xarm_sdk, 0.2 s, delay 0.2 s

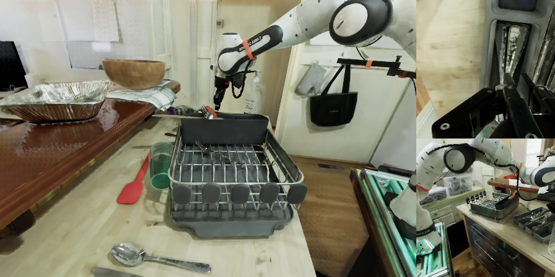R 744 -322 86, 15 -14 -98, -9 98 -15, 16. Camera 387 614 397, 36 -82 -44, -91 -41 3
arm.set_servo_cartesian([744.2, -321.6, 85.9, -171.1, 7.9, -173.8])
arm.set_gripper_position(151)

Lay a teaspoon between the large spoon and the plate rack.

arm.set_servo_cartesian([759.2, -334.3, 82.7, -171.9, 9.6, -173.1])
arm.set_gripper_position(157)
